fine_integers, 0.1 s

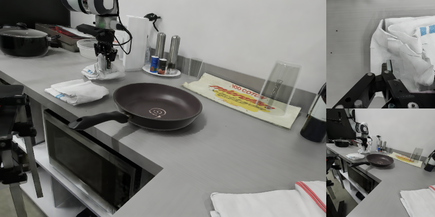R 485 430 66, -1 0 -100, -47 88 1, 42. Camera 302 -526 343, 43 79 -43, 90 -41 14
48511,43014,6621,7591,-30379,-65,4168

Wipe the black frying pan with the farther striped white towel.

48650,42557,6625,7622,-30434,-44,184
